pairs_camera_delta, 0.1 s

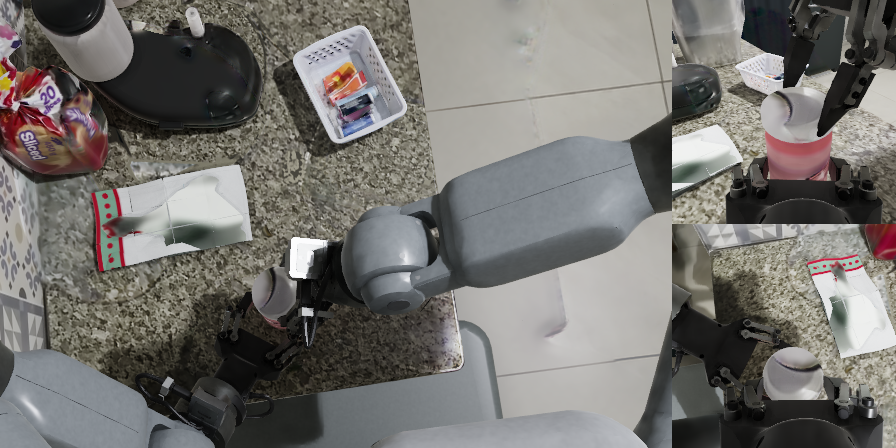R -67 86 1209, -40 18 90, 3 -98 21, 67. L -71 100 1281, 38 -65 65, 89 44 -8, 65. Camera 1350, 0 -20 -98

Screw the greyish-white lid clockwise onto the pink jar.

R: position x=+1 y=+1 z=+2 rotation rx=+0.7 ry=+2.3 rz=+8.6 grip=-41 | L: position x=+0 y=+0 z=+0 rotation rx=+0.0 ry=+0.0 rz=+0.0 grip=-41
